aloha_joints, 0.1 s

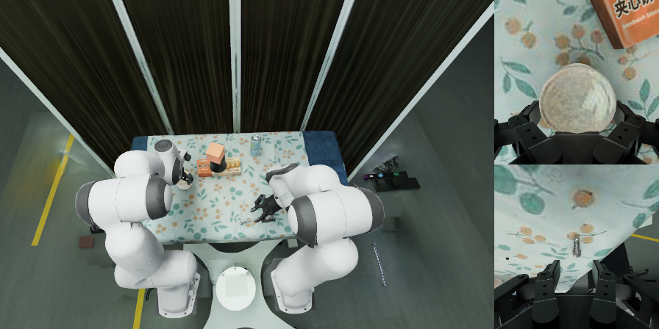R joints 31 -2 -25 -165 64 130 -24, 254 -96 72, -21 68 -71, -95 -30 0, 40. L joints 2 8 0 -148 0 157 -21, 447 269 64, 1 0 -100, -37 -93 -1, 85. Camera -106 -23 1238, 47 -3 -88, -3 -100 2
[0.034, 0.142, 0.005, -2.588, 0.000, 2.743, -0.363, 1.00, 0.541, -0.033, -0.436, -2.885, 1.117, 2.274, -0.412, 0.47]

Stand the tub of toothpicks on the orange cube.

[0.021, 0.187, 0.006, -2.543, 0.007, 2.727, -0.401, 1.00, 0.541, -0.033, -0.436, -2.885, 1.117, 2.274, -0.412, 0.47]
